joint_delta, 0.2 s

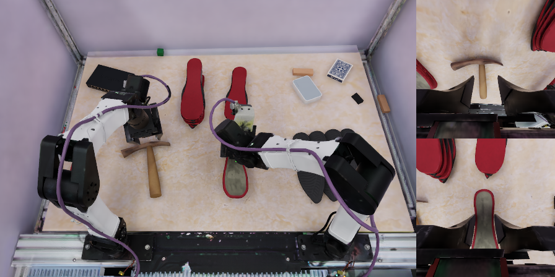R joints 51 99 58 -13 31 43, 300 -35 64, 69 8 -72, 0 -99 -10, 49. L joints -11 95 67 -44 -4 -24, 324 240 84, 30 0 -95, 22 -97 6, 61. Camera -165 15 956, 49 3 -87, 1 -100 -3

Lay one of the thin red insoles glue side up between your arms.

R504530468534547485481 L496509473503473509499
